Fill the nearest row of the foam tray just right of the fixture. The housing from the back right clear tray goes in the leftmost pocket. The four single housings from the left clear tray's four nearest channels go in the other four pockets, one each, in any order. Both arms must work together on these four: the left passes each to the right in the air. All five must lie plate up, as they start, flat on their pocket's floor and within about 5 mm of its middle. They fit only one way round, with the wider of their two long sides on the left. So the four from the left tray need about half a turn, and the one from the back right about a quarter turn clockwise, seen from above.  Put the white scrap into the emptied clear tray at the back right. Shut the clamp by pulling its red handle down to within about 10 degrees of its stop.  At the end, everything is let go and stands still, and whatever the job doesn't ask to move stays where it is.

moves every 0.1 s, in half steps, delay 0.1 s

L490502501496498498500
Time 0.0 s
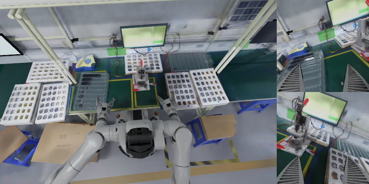C563 R554774385494537593593467520119e544736222 L426774379494538592596529495119e383712235

L480506503494498498500
L456512507486496495500
L433520510478492491500e526522473
L417520515472490490500e519540489
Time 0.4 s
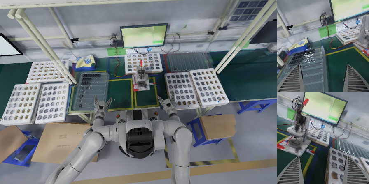C563 R554774385494537593593467520119e544736222 L417777380493548587597524495119e384712235

L403518521471490488500
L401518522471490490500
L400520524471490490500
L398518526471492490500
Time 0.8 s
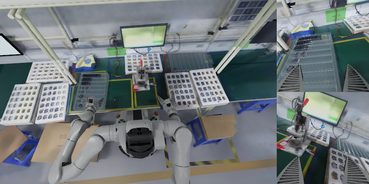C563 R554774385494537593593467520119e544736222 L398783383492568573599514498119e381715242

L396520526471490490500
L399522522471490490500
L399520522471492490500e460424598
L405522519471492490500e470420600
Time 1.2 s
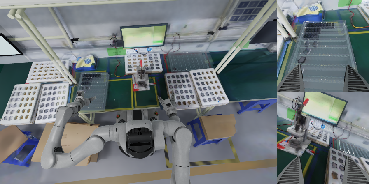C563 R554774385494537593593467520119e544736222 L374788388494584555600504504119e372706262

L413534509469492490500
L428534498472494492500
L440534491478496497500
L455532483486498499500
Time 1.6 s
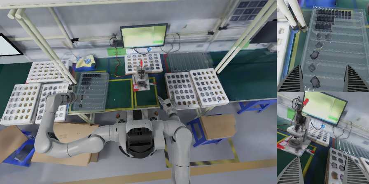C563 R554774385494537593593467520119e544736222 L360795387497592539600500507119e369697275

L469530480490500499500
L481524481492500500500
L487516487
L492510492
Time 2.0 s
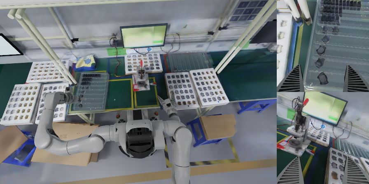C563 R554774385494537593593467520119e544736222 L357799385497593535600500507119e369695278

L496506496
hold
hold
hold
L498504494498498500460
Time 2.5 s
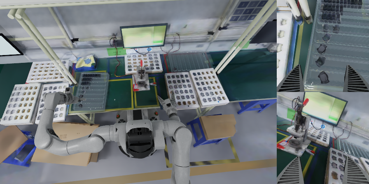C563 R554774385494537593593467520119e544736222 L356800384497594535600500507119e369695279

L501506490496494500460
L507514478492488498460
L508522466488482497468
L506528464486482499477
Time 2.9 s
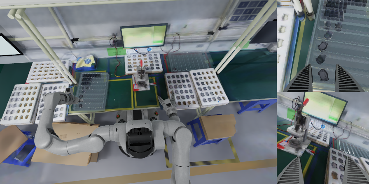C563 R554774385494537593593467520119e544736222 L357803379495596529598500518044e369695281

L504532466484484499500
L503530478488490497500
L503528488490494497500
L504518494494496498500
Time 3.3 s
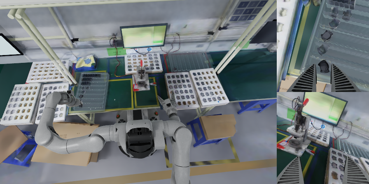C563 R554774385494537593593467520119e544736222 L357809375494598521597500524041e369694284

L504512496
L504508496
L504506494
L504504494
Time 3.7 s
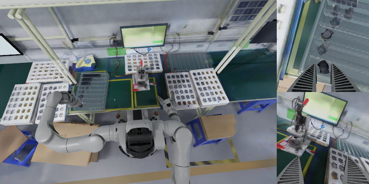C563 R554774385494537593593467520119e544736222 L357809376494598521597501525041e370693286

L504504494
L504504494
L504504494
L504504494
L504504494
L502508494
L502512496496502500500
L500510494
L500500500500500500500
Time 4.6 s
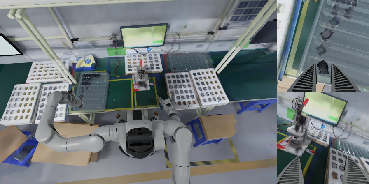C563 R554774385494537593593467520119e544736222 L357810376494598520597501524041e370693286

L500500500
L500500500
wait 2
L500504500498508500500
L498506500498514500500
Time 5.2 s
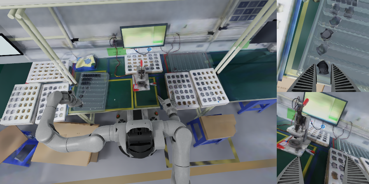C563 R554774385494537593593467520119e544736222 L357811376495598520597500523041e370693287

L498506500496518500500
L498506502496518500500
L500500500500500500500
L500500500
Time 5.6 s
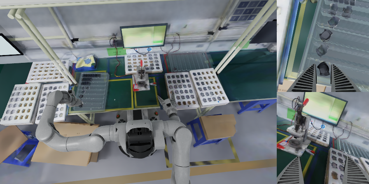C563 R554774385494537593593467520119e544736222 L357810377495598521598501520041e370693288

L500504498
hold
hold
hold
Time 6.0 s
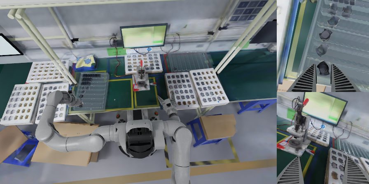C563 R554774385494537593593467520119e544736222 L357811376495598520598500520041e370692288

L500496498498502500500
L500494494496506500500
L500488500
L500500500
L500500500
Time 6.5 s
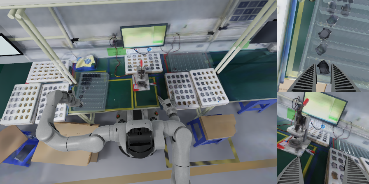C563 R554774385494537593593467520119e544736222 L357811376496598519598501518041e370693288

hold
L502494502
hold
hold
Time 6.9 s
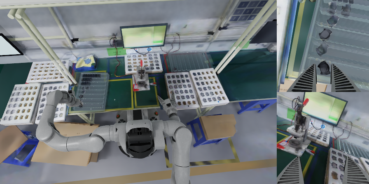C563 R554774385494537593593467520119e544736222 L357811376495598519598501518041e370693288

hold
L504500496
L506500496
L506498496500502498500
L504498496
L500500496
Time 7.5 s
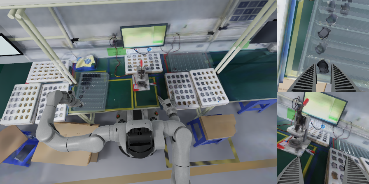C563 R554774385494537593593467520119e544736222 L358811375497598519599500517041e370693287

L498502498
L500500500
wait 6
L500500500500504500500
L498502500500506500500
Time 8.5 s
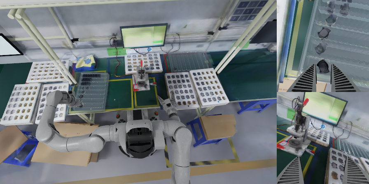C563 R554774385494537593593467520119e544736222 L358811375497598519599500516041e370694287

L494500500500508500500
L496500500500510502500
L498502502
L498504502
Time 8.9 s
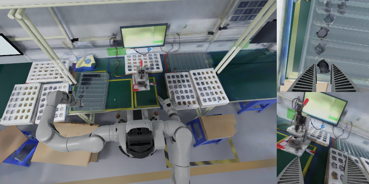C563 R554774385494537593593467520119e544736222 L358811375497598519599500511041e370694287

L496504502
L496504502
L496506502
L496506502
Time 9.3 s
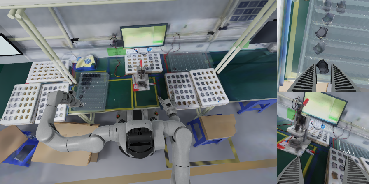C563 R554774385494537593593467520119e544736222 L358812375498598519599500511041e370694287

L496506502
L494506500
L494508500
L494508500
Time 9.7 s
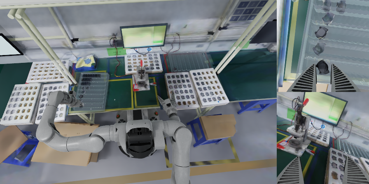C563 R554774385494537593593467520119e544736222 L358813375498598519599500511041e370694288

L494508500
L494506500
L496506500
L496508500
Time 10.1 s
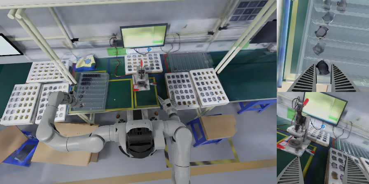C563 R554774385494537593593467520119e544736222 L358814375498598519599500511041e370694288

L496508500
L494508500
L494508498
L500500500
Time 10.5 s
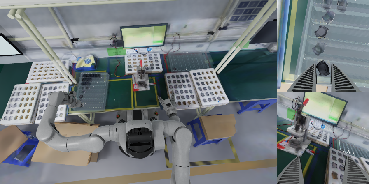C563 R554774385494537593593467520119e544736222 L358814376498598519599500511041e370694288

hold
hold
hold
hold
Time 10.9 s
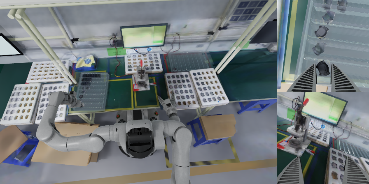C563 R554774385494537593593467520119e544736222 L358814376497598519599501511041e370694288

hold
L498500500
L498498500500500498484
L496496500500500498484
L494496500500500500492
L496496500500500500492
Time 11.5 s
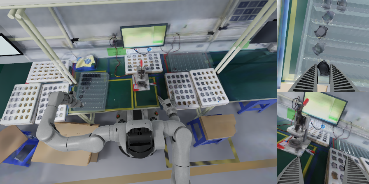C563 R554774385494537593593467520119e544736222 L358814375498598519599500511034e370694288

L496496500500500500492
L496496500
L496498502502504502490
L496498502502506502490
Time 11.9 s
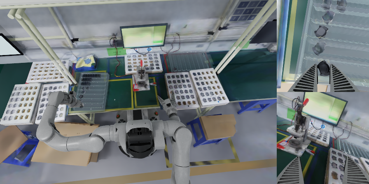C563 R554774385494537593593467520119e544736222 L357814375497598519600501510034e370694288

L502498502500514498490
L500498500500522500490
L504498500502526500490
L506498500502530498490
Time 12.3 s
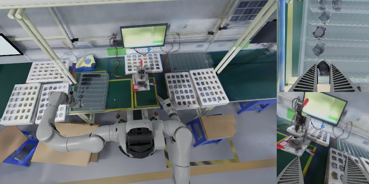C563 R554774385494537593593467520119e544736222 L357813376500598520600501496034e370694287

L504500498500530498490
L506502498500530500490
L506502498502528500490
L506502496502526498490
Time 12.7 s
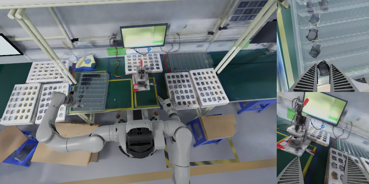C563 R554774385494537593593467520119e544736222 L358813376505598521597501475034e370694286

L502504496500518498514
L502504494498510500510
L500504494498502500506
L500504494500500500506
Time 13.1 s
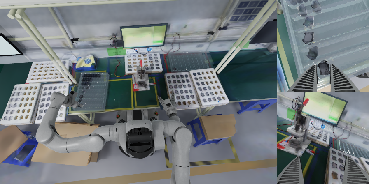C563 R554774385494537593593467520119e544736222 L358813377507598521595500467036e369695286

L500504494500498500506e498512494
L500504494498496500505
L500502496498498500505
L502502496
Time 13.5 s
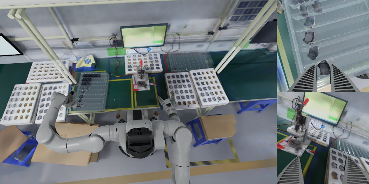C563 R554774385494537593593467520119e544736222 L358813377506598521595500469038e369695285

L502502494
L502502494
L502502494
L502502494
L502502494
L502502494
L502502494
L502502494
L502504494498496500500
L502504494498492500500
L504502492498486500500
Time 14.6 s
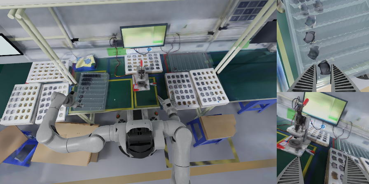C563 R554774385494537593593467520119e544736222 L358813377505598521596501471040e369695285

L504502492498480500500
L504502492498474500500
L502502494498472500500
L500500494498478500500
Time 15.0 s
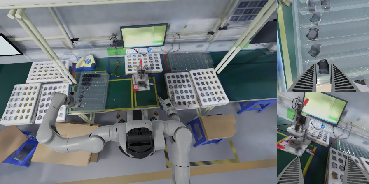C563 R554774385494537593593467520119e544736222 L358814375502598520599500488040e369696285

L498500494498482500500
L498500494498488500500
L496500494
L498502496500498500481
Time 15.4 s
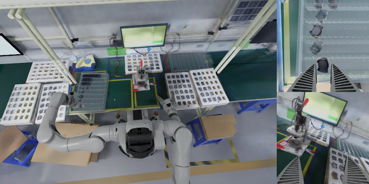C563 R554774385494537593593467520119e544736222 L358814374501598519600500497040e369697286

L498502496500498500481
L498502496500500502492
L500500496500500500495
L500500496500500500495
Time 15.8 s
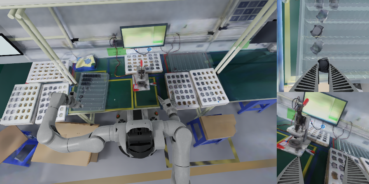C563 R554774385494537593593467520119e544736222 L358814374500598520600500497027e369697285

L500500496498500500495
L498502498498500500505
L500502498
hold
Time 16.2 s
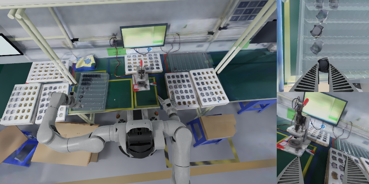C563 R554774385494537593593467520119e544736222 L358814374500598519600500497027e369697285

hold
R496500500500496498460 L500496498
R490500499500494498460 L500492498502500500500
R474500499502486494460 L500478500504500500500
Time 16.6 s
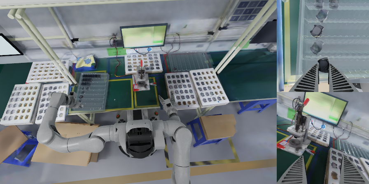C563 R554774385492537592592466521075e545736222 L358813373501598519600500497027e369697283

R464500498505478490466 L498468502506500500500
R454502497505472488476 L506452508516500501500
R450502495503470488500 L513442513522500499500
R448500497505468486500 L535436524532500498500e507524410
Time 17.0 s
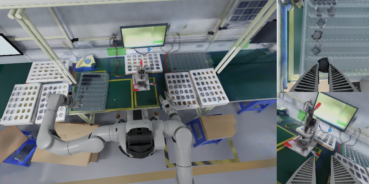C563 R546774385479536591584459536040e552738223 L360804375501596529600500497027e369701274

R446498499505468486500 L554432535540502498500e514524401
R446498499505468486500e539526518 L590456537536508496500
R448496499507468486500e539528522 L610464546534512494500
R452496499507470486500 L627470557530518494500e507508474
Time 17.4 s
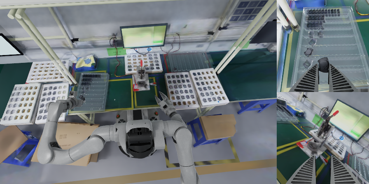C563 R535774384461536585567448553040e563743226 L378791385505583555600500491027e371706260

R450498497505470486500 L633476562524522495500e500496500
R448498499505468484500 L639490552520526497500
R448496499507468484500 L637486554522526499500
R450496499507468486500 L628482543524532505500
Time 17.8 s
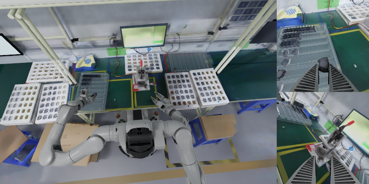C563 R526774383449538577551441563040e571748232 L403790394516575564597500476027e371708259

R450496497505468486500 L622480531526538509500
R450496499505468486500 L622488511525542515500
R450496499507468486500 L616492499525544519500
R452496501507468484500 L619496489523546521500
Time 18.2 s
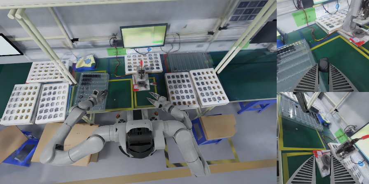C563 R516775382437542566530435570040e582754243 L426787398527565571585518451027e371708263

R452496499507468484500 L617498487523548521500
R450496499507470486500 L619498487523548521500
R448496499507470486500 L617498487523548521500
R452500503505474488500 L619496487523548523500
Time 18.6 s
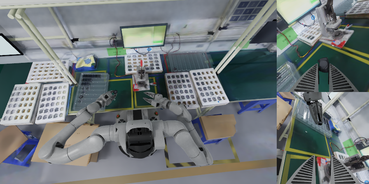C563 R506775381429546553508431572040e591758258 L448786397539559571560541432027e369705271

R453506509505478490500 L617498487523548523500
R457514518502488494500 L617496487525550523500e502490578
R460520526502494496500 L615498486525548523500e507484589
R468518530 L600486500525542521500
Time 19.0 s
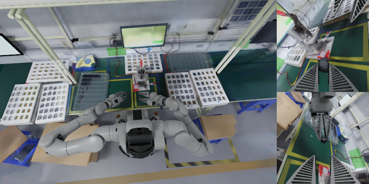C563 R496778382425549545497430571040e595761270 L471787393552556564527561425027e369703284

R474516531 L590488497521540519500
R483510523 L565466520521530515500
R491506518 L548458529521524511500e498538528
R495502510 L528456532520514507500e497528512
